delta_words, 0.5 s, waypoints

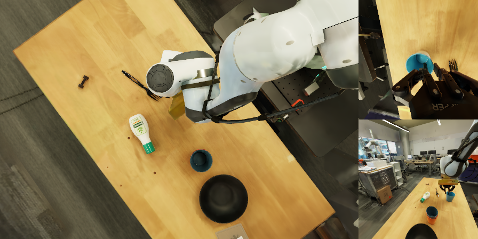R 8 1081 168, 13 99 11, -80 17 -58, 20. Camera 1166, 1 100 4, 100 -1 0

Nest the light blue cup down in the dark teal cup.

R left 6 up 5 near 5 tipnear 1 cw 1 close 20
